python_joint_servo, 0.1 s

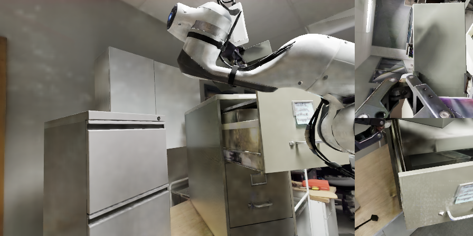R joints 23 -4 5 -62 -102 55 -42, 336 -121 857, -13 -98 -15, -14 16 -98, 55. Camera 56 522 591, 73 -68 8, -68 -73 -5
arm.servo_j([0.404, -0.070, 0.083, -1.090, -1.787, 0.960, -0.733])
arm.gripper.move(0.055)

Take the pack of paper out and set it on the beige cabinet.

arm.servo_j([0.388, -0.247, -0.005, -1.315, -1.694, 1.279, -0.559])
arm.gripper.move(0.016)
